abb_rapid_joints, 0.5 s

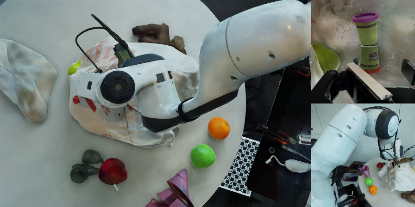R joints 13 47 8 -94 -30 152 -15, 689 237 99, 26 -6 -96, -81 53 -25, 71. Camera 472 361 1045, 7 -16 -98, -91 -41 0
MoveAbsJ [13.2,46.7,7.6,-94.3,-30.2,151.6,-14.8], vmax, fine, tool0;
g_MoveTo 70.8;

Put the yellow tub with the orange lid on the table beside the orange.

MoveAbsJ [13.6,51.2,7.9,-89.4,-30.6,151.5,-16.6], vmax, fine, tool0;
g_MoveTo 71.2;
